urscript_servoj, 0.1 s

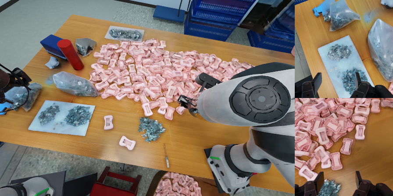R joints 105 -52 -38 -157 -50 96 135, 229 -248 255, 34 -20 -92, -64 -77 -6, 64. L joints -79 -62 48 -151 55 92 -109, 358 418 279, 17 20 -97, 76 -64 0, 67. Camera 64 4 710, 46 -15 -88, -16 -98 9
servoj([1.8365, -0.9122, -0.6631, -2.7435, -0.8752, 1.6804, 2.3558]) # right
rq_move(74) # right
servoj([-1.3772, -1.0897, 0.8377, -2.6305, 0.9610, 1.6039, -1.8958]) # left
rq_move(65) # left

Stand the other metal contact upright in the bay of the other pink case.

servoj([1.9164, -0.7583, -0.7011, -2.7007, -0.9208, 1.7549, 2.3832]) # right
rq_move(72) # right
rq_move(66) # left
